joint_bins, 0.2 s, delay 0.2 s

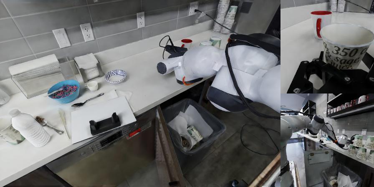R joints 31 72 -54 -78 -44 145 -62, 808 -228 54, 37 -90 -25, -92 -38 1, 88. Camera 173 502 538, 66 -36 -66, -52 -85 -6

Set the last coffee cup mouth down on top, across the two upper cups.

128 128 128 127 128 129 129 218
